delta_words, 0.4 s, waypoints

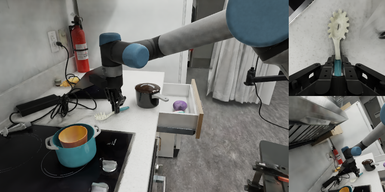R -121 395 665, 0 100 1, -67 0 75, 12. Camera 614, 0 45 89, 100 0 0

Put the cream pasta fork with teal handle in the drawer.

R up 60 away 4 tipnear 2 tipleft 1 close 12
